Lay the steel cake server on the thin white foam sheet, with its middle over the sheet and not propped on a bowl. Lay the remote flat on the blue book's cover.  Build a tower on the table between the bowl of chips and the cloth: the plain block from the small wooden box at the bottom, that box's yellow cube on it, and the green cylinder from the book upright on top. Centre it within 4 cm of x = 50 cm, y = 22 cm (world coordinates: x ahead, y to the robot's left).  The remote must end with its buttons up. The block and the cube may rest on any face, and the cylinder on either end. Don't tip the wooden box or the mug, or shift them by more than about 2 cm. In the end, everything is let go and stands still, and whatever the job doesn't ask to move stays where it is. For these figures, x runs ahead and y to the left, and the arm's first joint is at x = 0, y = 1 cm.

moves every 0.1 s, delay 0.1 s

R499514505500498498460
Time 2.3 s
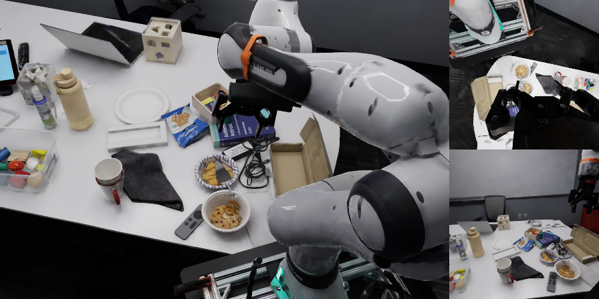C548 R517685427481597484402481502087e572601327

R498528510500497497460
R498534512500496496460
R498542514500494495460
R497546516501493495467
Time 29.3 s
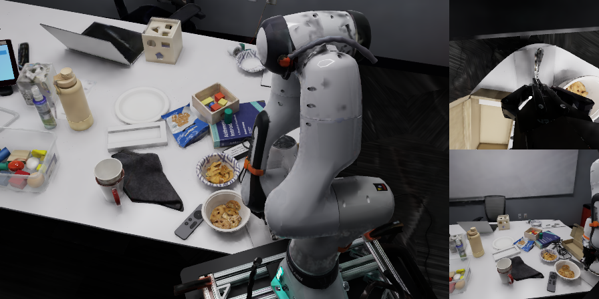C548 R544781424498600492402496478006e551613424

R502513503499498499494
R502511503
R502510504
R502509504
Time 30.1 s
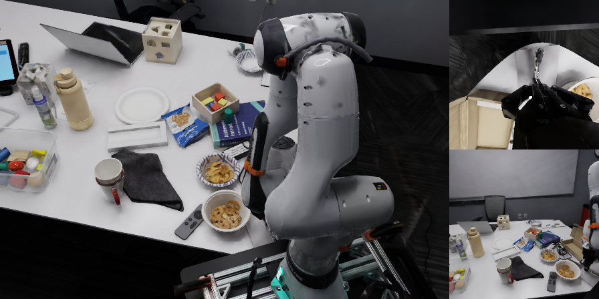C548 R545784424499600490403497477006e550616426

R499502501
hold
hold
hold
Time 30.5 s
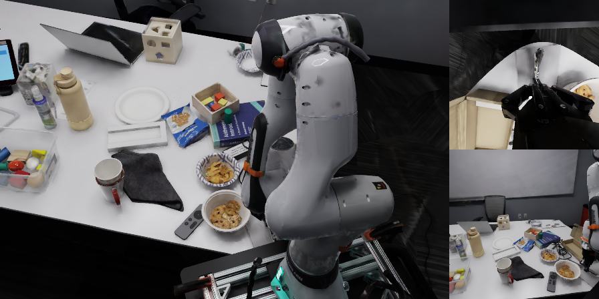C548 R545785425500600490403497476006e549617427

R499499501500500500519
R499499500500500500519
R500499500500500500518
R500499499500501500509
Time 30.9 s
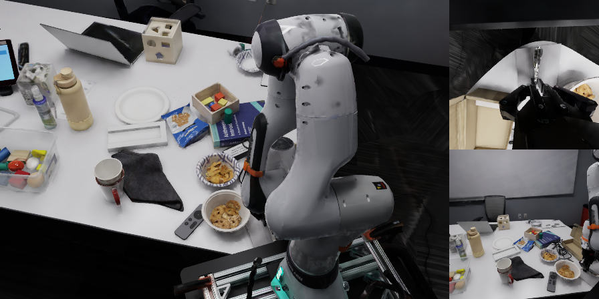C548 R544785425499600491403497476021e549617427

hold
hold
hold
hold
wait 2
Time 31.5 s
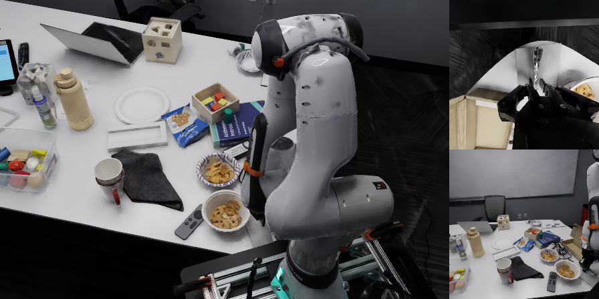C548 R544785425499600491403497476026e549617427

hold
hold
hold
hold
hold
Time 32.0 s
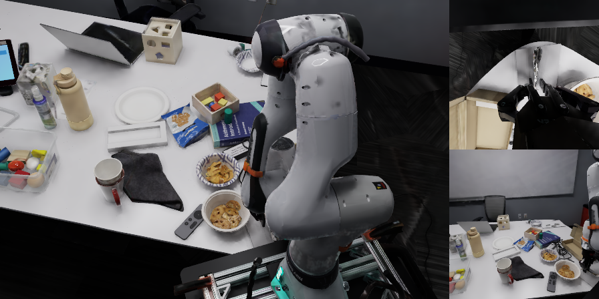C548 R544785425499600491403497477026e549616426

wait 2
R500480501
R499461502
R495439503500501500500
R491422502499503499500
R480430501501508498539
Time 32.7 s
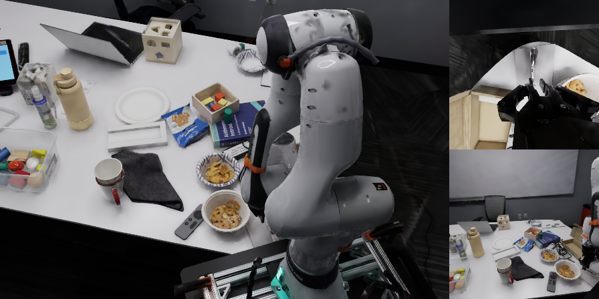C548 R542778426498600491403496477026e551609419

R476445499502513496539e507453415
R475463495502515495536
R470480490501516495527
R465491490501518496518
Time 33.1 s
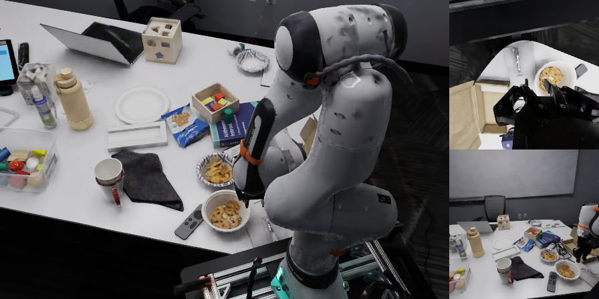C548 R532763427497600494401496489051e555596399

R463496494501517496509
R457498497501518497500
R452499502502518497500
R453499504503518498500
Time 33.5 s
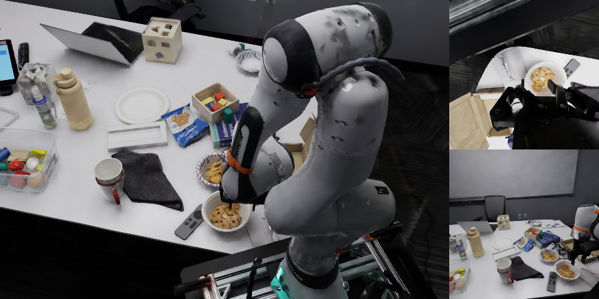C548 R521762424499600495400499507064e548595395

R451502504502518498500
R450504502502519498500
R452507502501519498500
R452510501501519498500
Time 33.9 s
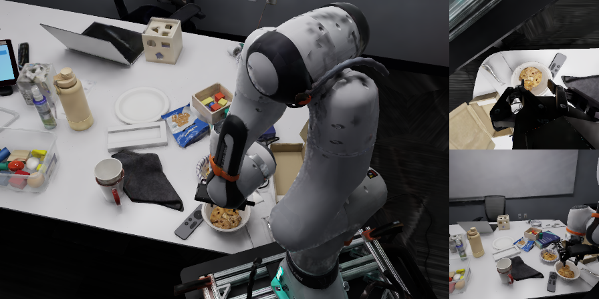C548 R507761424499600500403499525064e540596392

R452512501501519497500
R454513502501518497500
R455518501500518497500
R457522501500518496500
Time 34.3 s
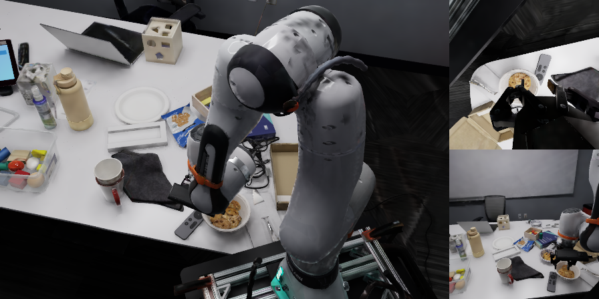C548 R493762423498600503410497543064e531599391

R462524501500517496500
R471523502500513496500
R482525501499508496500
R491526502499505496500
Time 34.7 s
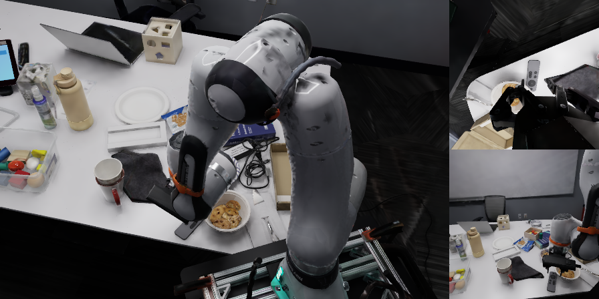C548 R483766422499600504417497556064e522603390

R496526502499504496500
R497524502499503497500
R496522501
R496519501
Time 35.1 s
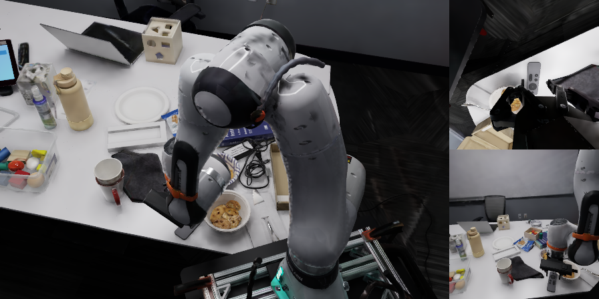C548 R482772422502600503419500559064e517607392

R495518500
R495517499
R494517499500501499500
R494514498
